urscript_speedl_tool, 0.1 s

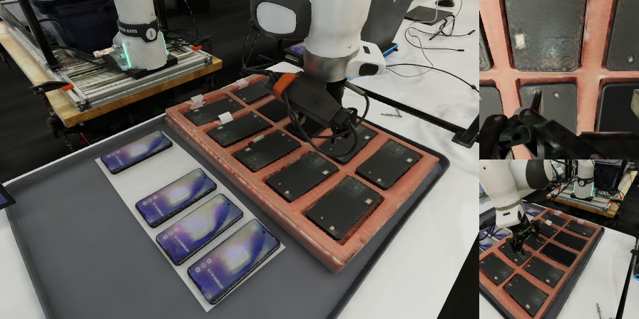R 182 383 487, 13 98 13, -66 -2 75, 87. Camera 466, 1 69 72, 100 -2 0

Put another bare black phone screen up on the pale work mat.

speedl(in_tool([-0.182, 0.110, 0.022, -0.03, 0.31, -0.04]), a=5)
rq_move(1)
